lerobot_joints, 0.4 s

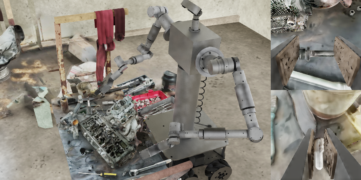R joints 109 -97 -103 -95 -17 81 58, 503 -323 58, 61 -31 -73, -44 -90 1, 12. L joints 89 60 -69 -102 -78 45 55, 409 373 80, 26 -59 -76, -95 -30 -9, 42. Camera 869 1469 1317, -29 -77 -56, -94 35 0
{"right_j1.pos": 109.3, "right_j2.pos": -97.1, "right_j3.pos": -102.8, "right_j4.pos": -95.3, "right_j5.pos": -17.1, "right_j6.pos": 80.6, "right_j7.pos": 57.7, "right_grip.pos": 15, "left_j1.pos": 89.1, "left_j2.pos": 59.8, "left_j3.pos": -68.9, "left_j4.pos": -101.6, "left_j5.pos": -77.6, "left_j6.pos": 44.9, "left_j7.pos": 55.3, "left_grip.pos": 54}

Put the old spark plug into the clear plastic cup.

{"right_j1.pos": 125.3, "right_j2.pos": -104.6, "right_j3.pos": -92.0, "right_j4.pos": -88.3, "right_j5.pos": -25.8, "right_j6.pos": 102.3, "right_j7.pos": 64.3, "right_grip.pos": 0, "left_j1.pos": 102.5, "left_j2.pos": 65.5, "left_j3.pos": -66.9, "left_j4.pos": -122.3, "left_j5.pos": -47.7, "left_j6.pos": 37.6, "left_j7.pos": 45.1, "left_grip.pos": 0}
